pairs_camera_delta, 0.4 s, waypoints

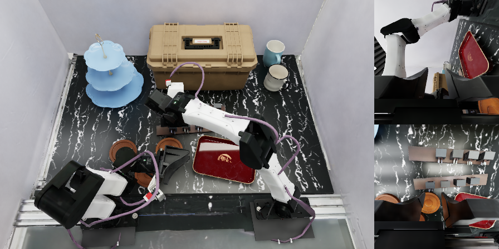R -44 -14 977, 1 -10 100, 100 -4 -1, 47. L -6 107 823, 99 6 -11, 6 51 86, 48. Camera 946, 0 -49 -87

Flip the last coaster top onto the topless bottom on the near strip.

R: position x=+9 y=-1 z=-22 rotation rx=+0.2 ry=-0.3 rz=-0.1 | L: position x=+0 y=+0 z=+0 rotation rx=-0.1 ry=+0.0 rz=+0.0 grip=+1
